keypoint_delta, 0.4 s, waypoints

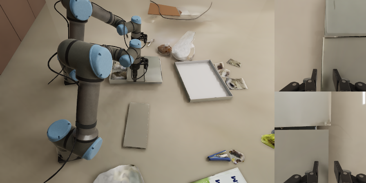R -16 906 924, 0 100 -1, -1 -1 -100, 32. L -11 902 1233, 0 100 0, 0 0 -100, 32. Camera 977, 0 75 66, 100 0 0

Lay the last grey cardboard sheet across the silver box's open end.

R501437501500500496500501505 L500439500498500495499500504
